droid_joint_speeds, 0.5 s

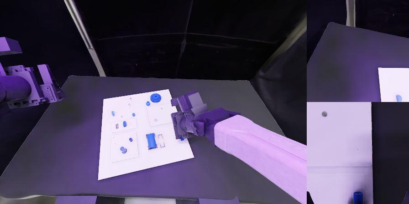R joints 21 89 52 -30 4 9, 284 -143 30, 39 8 -92, 20 -98 0, 40. L joints 12 73 72 -40 0 -1, 338 320 218, 73 15 -66, 21 -98 1, 73. Camera 121 -17 510, 57 0 -82, 1 -100 0

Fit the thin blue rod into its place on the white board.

[0.00, 0.00, 0.00, 0.00, 0.00, 0.00, 0.45, 0.00, 0.00, 0.00, 0.00, 0.00, 0.00, 0.01]
